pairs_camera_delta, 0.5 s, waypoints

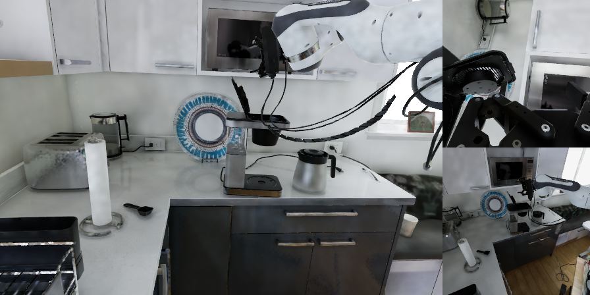R 109 -330 1008, -65 0 76, -13 -99 -11, 87. Camera 537, 4 -96 -29

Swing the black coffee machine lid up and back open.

done
